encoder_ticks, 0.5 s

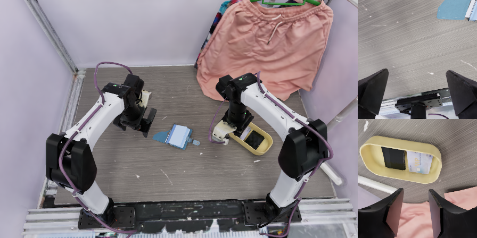R joints 25 105 91 -84 3 -115, 310 -207 143, -10 -11 -99, 63 77 -15, 40. L joints -19 100 83 -64 0 1, 304 199 127, 15 -6 -99, -34 -94 0, 88. Camera -94 29 904, 49 0 -87, -3 -100 -1
2332,3239,3086,1088,2087,737,40,1829,3181,2989,1322,2046,2054,88

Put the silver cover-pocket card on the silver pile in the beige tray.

done
